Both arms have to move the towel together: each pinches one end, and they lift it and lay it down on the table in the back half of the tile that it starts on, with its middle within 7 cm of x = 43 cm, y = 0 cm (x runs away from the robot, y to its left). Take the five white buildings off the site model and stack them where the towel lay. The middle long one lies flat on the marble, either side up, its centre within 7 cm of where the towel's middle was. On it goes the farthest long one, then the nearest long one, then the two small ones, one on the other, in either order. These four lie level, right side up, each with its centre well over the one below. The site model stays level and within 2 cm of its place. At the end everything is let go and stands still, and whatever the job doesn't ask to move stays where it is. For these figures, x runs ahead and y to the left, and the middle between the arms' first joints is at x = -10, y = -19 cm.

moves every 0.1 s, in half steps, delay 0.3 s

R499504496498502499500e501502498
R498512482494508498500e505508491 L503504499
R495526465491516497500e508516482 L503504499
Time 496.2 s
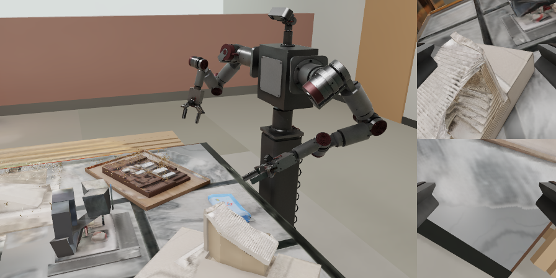C519 R473671798476596489417485553082e517630846 L533658571412535469481534592082e671618620

R493542447486524493500e514522473
R493554430484530492500e519528464
R494566420482534490500e524532455
R498578408482538490500e530534449
R506588398482540490500e534534444
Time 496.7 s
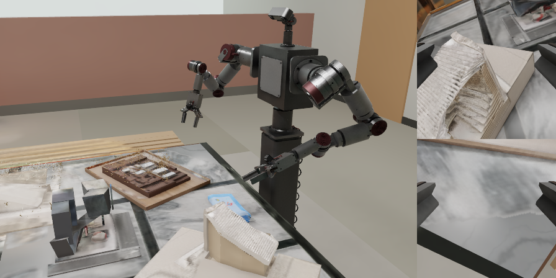C519 R471679788477596485428494569082e520634842 L533658571412535469481534592082e671618620

R513594390484540490500e538534439
R524596383486538493500e542530434
R533596376485534495500e547528432
R544592369486530497500e548524430
R556582363487526502500e548518428
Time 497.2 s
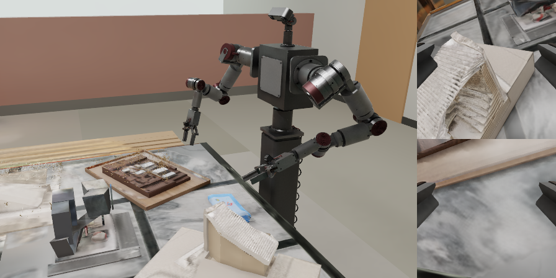C519 R471702763477595479460510591082e528642828 L533658571412535469481534592082e671618620

R566568354483520505500e550514431
R574554350481514506500e549508432
R582536349480506508500e546504434
R589518347478502509500e545500439
R593504350476498509500e541496442
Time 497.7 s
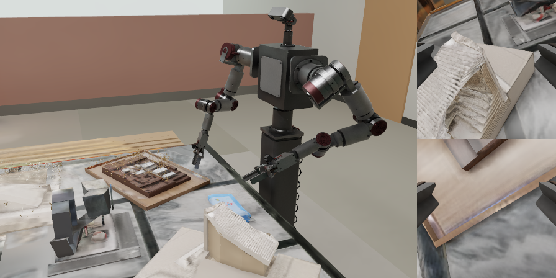C519 R484722729470591473483523596082e539646811 L533658571412535469481534592082e671618620

R594492359476494509500e539494450
R591482373477492507500e534492457
R585476390479490505500e530492464
R575476412482490504500e524494473
R559480434484492503500e519494481
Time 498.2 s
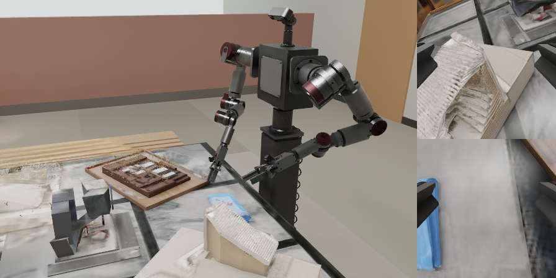C519 R506724694463581455481541589082e549646798 L533658571412535469481534592082e671618620

R537488462491494501500e510496489
R516494484e504498495
R506498496
hold
R504500499
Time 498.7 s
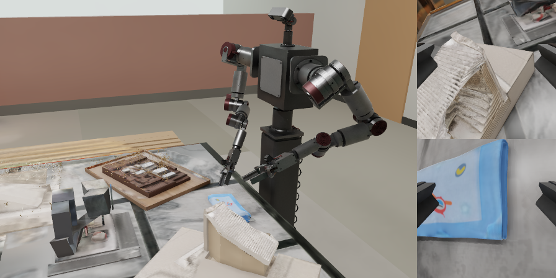C519 R517720680464575445476550583082e553645793 L533658571412535469481534592082e671618620

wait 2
L497506501503498499500e497504501
L495524502508496496500e490512499
L492546506515492495500e482522498
L486566510522488493500e471530498
L482586521525486488500e461540497
L480602538529484483500e453544496
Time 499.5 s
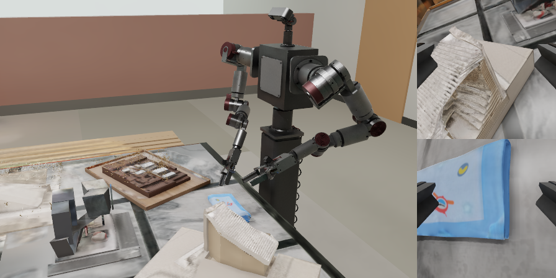C519 R518720680464575444475550583082e553645793 L532662571414539468478530593082e669621620

L480610557531486479500e444548497
L481614572532490475500e437548497
L485612586531492473500e431546497
L492606597530494470500e427544496
L498594603525498466500e425540497
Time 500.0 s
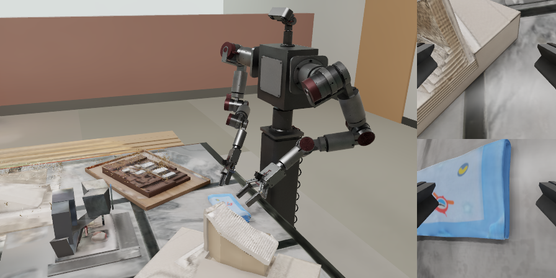C519 R518720680464575444475550583082e553645793 L529690582427561471469509595082e657630619

L505580601521500465500e424536499
L512564593516502467500e429528498
L516550582511504470500e437522499
L519538566507506473500e443516499
L519524549503506478500e454512499
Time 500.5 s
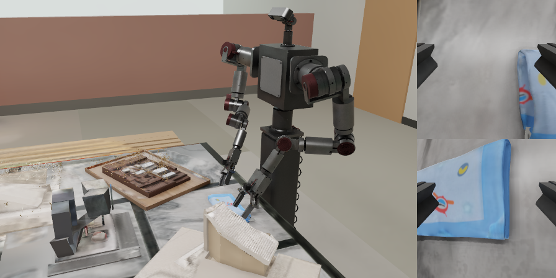C519 R518720680464575444475550583082e553645793 L531715607451586484468499595082e640640619

L516514533502504484500e466508499
L508508520501502490500e479504499
L500502506e492502499
hold
hold
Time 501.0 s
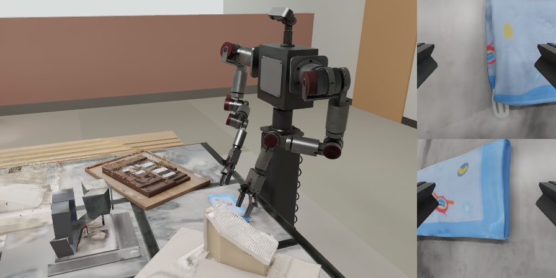C519 R518720680464575444475550583082e553645793 L536721619467594489471501596082e629643618

hold
hold
R498506499498502499460 L500506500499500502460
R498512499498502499460 L499512502499500502460
R498514499498500499460 L500514500500500500460e494504464
R500512500496500499473 L498512499500500500472e487506451
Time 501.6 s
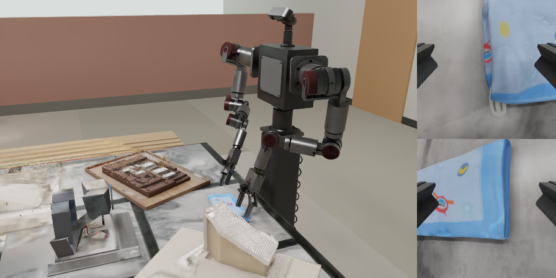C519 R518720680464575444476551583072e553645793 L535722619467594490471500596073e628643617

R497512501496500501487e480504508 L498510493498504499486
R497510501e479504505 L499510496498502499494
R494508500 L499508497
R498508499 L498508499e488502462
R498508499498500499500 L498506499e486502455
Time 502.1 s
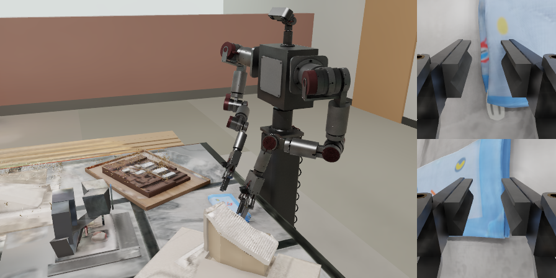C519 R518723679464573442476553581026e551645794 L536725620467594490471500596027e627644611

R498506499 L498506493
R497506501 L499506496
R500504500498502499500e484502503 L500506500
R500504500e482502504 L500504500e491500478
R496504501 L498504499e490500473
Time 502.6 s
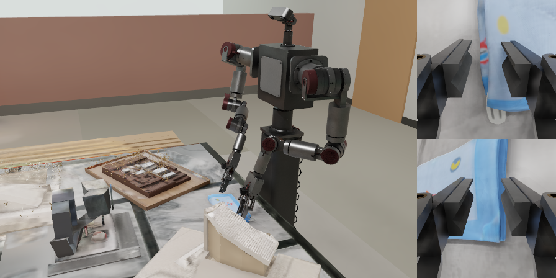C519 R518725679465573441476553581026e550646794 L535726620466594490471500596026e625644606

R496504501 L498504495
R498506499498500499500 L499504497
R498504499 L500504500
R499504502 L500504500
R500506500 L498504499e493500483
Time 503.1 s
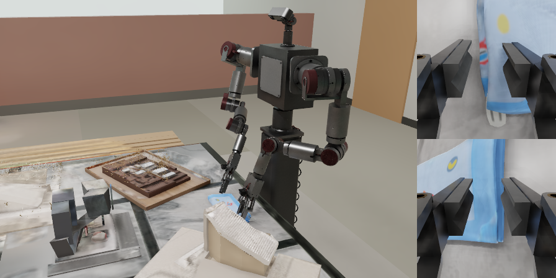C519 R518726679464572441477555580026e548646794 L535727620466594490471500596026e624644603

R500506500498500499500 L498506499e492498480
R500504500e486502504 L499504497
Re487502502 L501502498
R496500499
hold
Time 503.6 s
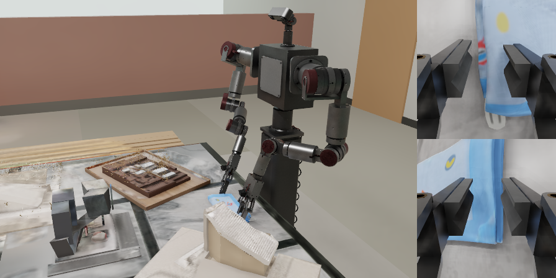C519 R518727680465572440477556580026e547646795 L535729620466594490471500596026e623644602

hold
hold
R500500500500500500473 L500500500500502500473
R500500500500500500473 L500500500500502500473
R500500500498500499485 L499500497500500500484
R500500500500500500492 L500500500500500500492
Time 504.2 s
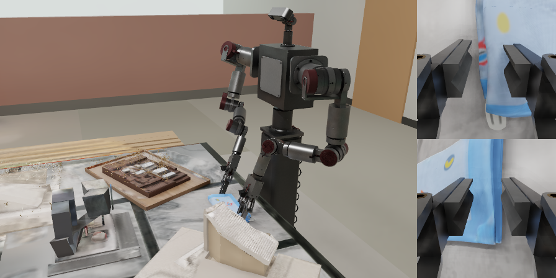C519 R518727679465572440477556580014e546646795 L535729620466594490472500596016e623644601

R499500502500500500492 L499500502500500500492
R500500500500500500492 L500500500500500500492
hold
hold
hold
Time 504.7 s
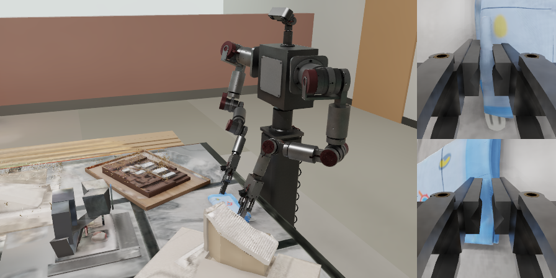C519 R517727680465572440477556580008e546646795 L535729620466594490471500596009e623644601

hold
R501488498 L499488502
R501476496 L499478504
R502470494 L498472506
R500470494 L497470508
R503468491 L496466511
R505466487e487500495 L495464513e484502498
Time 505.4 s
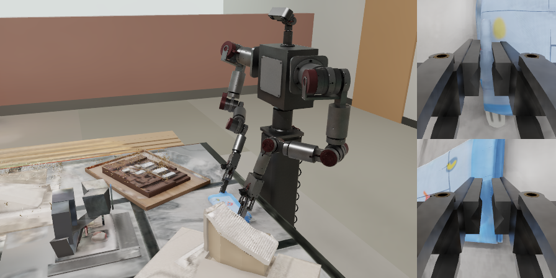C519 R517724679465572440477555580008e545646795 L535725619467594489471501596009e622644601

R503462484e484498492 L492462516e478502497
R498458480 L488462515
R493456483 L484456509
R490452486 L482452504
R481448487 L475448500
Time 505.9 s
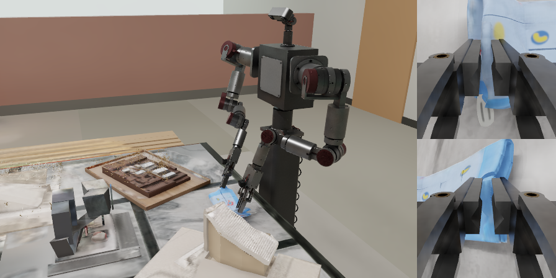C519 R518715676465572441477555580008e543646793 L534716622467594489471501596009e618644602

R475446487 L468446493502502501492
R467452486 L461452491e446498485
R460458486e459494484 L458458487e440494483
R464474487e460494486 L460472486
R468488489498502499492 L465486490
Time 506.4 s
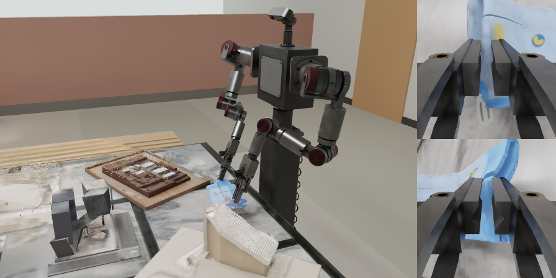C519 R513703673465572440477555580008e540645790 L528704623467594491473500596009e610644603

R472496490 L469494491
R472496490 L470496489
R472494490 L472494490500502500492
R474496491 L472494490e472492484
R474500491 L472498490e474492483
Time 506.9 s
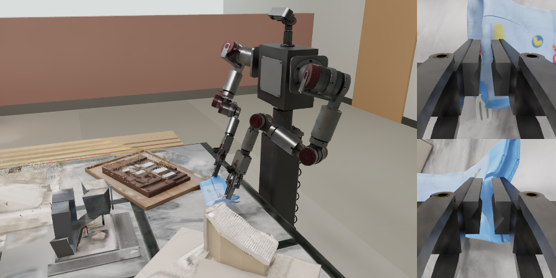C519 R506699670465572440478556580008e533643787 L520700620467594491473500596009e600643601

R474502491e472492488 L470502488
R472502488500502500492e470490488 L472504490
R470502489 L472502490
R472502490 L472502490
R474504491 L469504491499502502492
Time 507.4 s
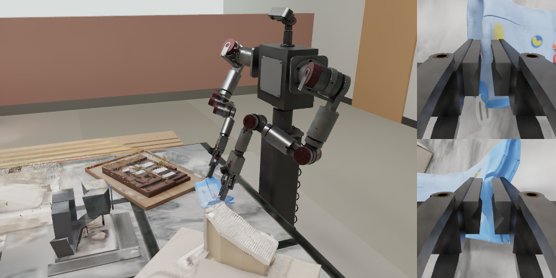C519 R499699668465572440479556580008e528642785 L513700618467594491474500597009e594642598

R474504491 L469504491
R474504491499502502492 L472504490
R482500492 L481500493
R484504492e482492492 L481502493
R480506491e477490492 L477508492
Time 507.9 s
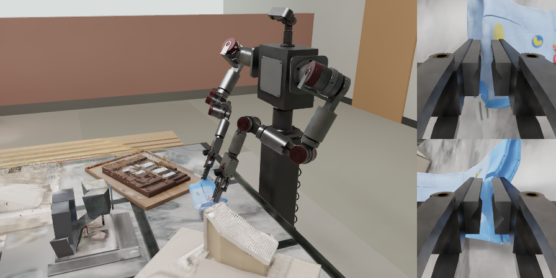C519 R493700666464572440479556580008e524640783 L506702616466594491475500597009e590640597

R474506491 L474510491
R474508491 L474508491
R474510491 L474508491
R474508491500502500492 L472508490500502500492
R474508491 L472508490
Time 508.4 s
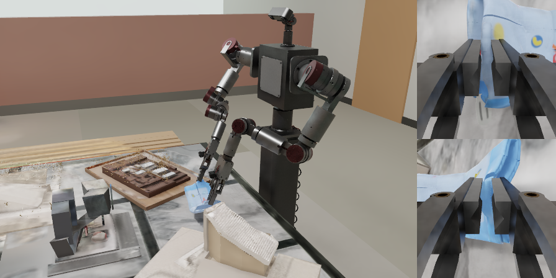C519 R487702663464571440479556580008e520638781 L500704614466594491475500597009e586639597

R477508492 L475506491
R480510491 L475508493
R478512490 L475512493
R476512490 L475512493
R476512490 L475512491
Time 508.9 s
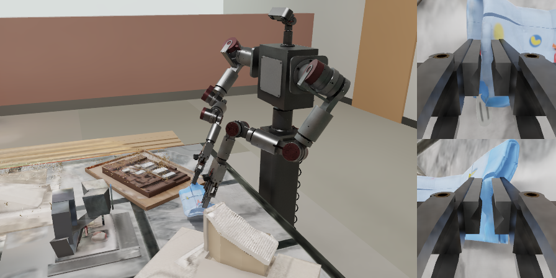C519 R481705662463572441480556580008e518636778 L494706611466594491477501597009e582637596

R478510490500502500492 L474512491
R478512490 L474512491
R480510491 L477512494500502500492
R483514494 L481514493
R484518497 L484518492
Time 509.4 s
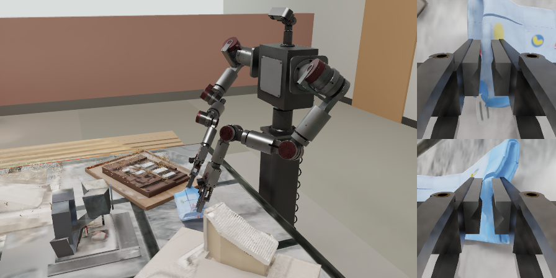C519 R475709660462572441481556581008e516634775 L488710608466594491476501597009e578635596

R484522498 L486522493
R484522497 L486522493
R488518498 L487518493
R493516502 L492516493
R494518504 L496516492
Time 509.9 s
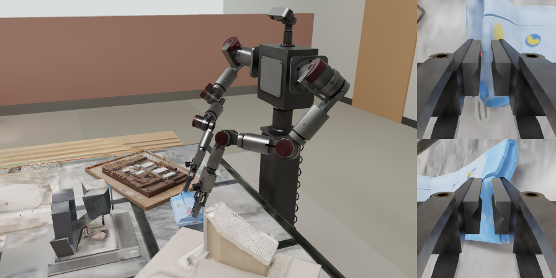C519 R471714659462572441481556581008e516632772 L484715606466594491477501597009e575633596

R495520507 L499516491
R498516506 L499514491
R498514506 L500514494
R498516506 L502514494
R501514504 L502514494
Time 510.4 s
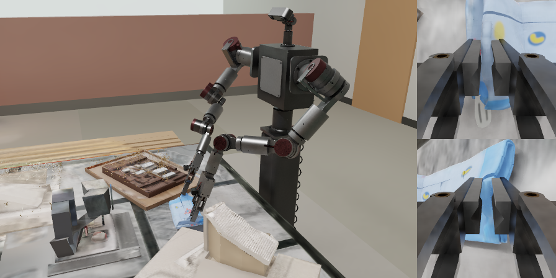C519 R469718660462572441481556581008e516632771 L482719605466594491477501597009e575633596

R501512504 L502514494
R499510504 L502512494
R499510504 L501512496
R499506502 L501508498
R499506502 L503506499
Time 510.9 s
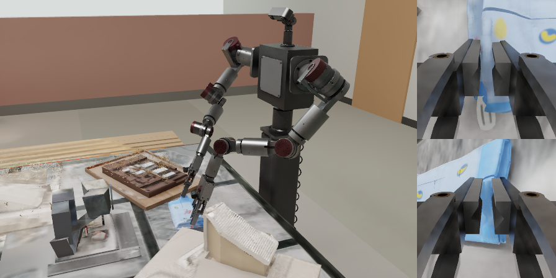C519 R469721661462572441480556581008e517632771 L482722604466594492477501597009e575633596

R501508503 L503508499
R502508501 L503510499
R500508500 L500508500
R500506500 L500506500
R500504500 L501506498
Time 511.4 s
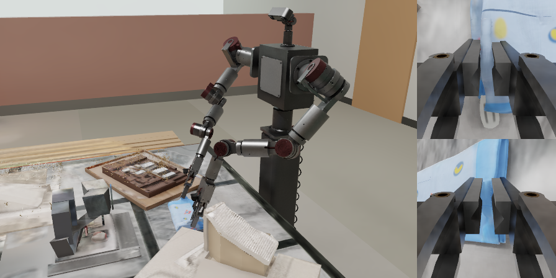C519 R469724662462572441481556581008e517632770 L483724603466594492477501597009e575633596

R500504500 L501506498
R500504500 L500504500
R500504500 L500504500
R500504500 L500506500
R500504500 L500506500
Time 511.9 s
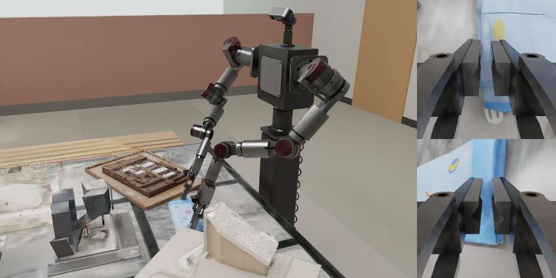C519 R469725662463572441481556581008e518631769 L483725602466594491477501597009e575633596

R500504500 L500504500
R500504500 L501504498
R500504500 L501506498
R500504500 L500506500
R500504500 L500504500
